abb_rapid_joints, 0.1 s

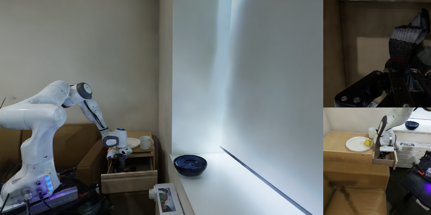R joints 43 64 -26 -109 64 155 12, 525 89 70, -2 -3 -100, 71 70 -3, 13. Camera -199 -850 737, 78 61 -14, 61 -79 0
MoveAbsJ [42.7,64.1,-25.5,-108.7,64.0,155.1,12.0], vmax, fine, tool0;
g_MoveTo 13.1;

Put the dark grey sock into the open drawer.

MoveAbsJ [41.3,63.5,-24.7,-108.5,65.3,155.4,9.4], vmax, fine, tool0;
g_MoveTo 0.1;
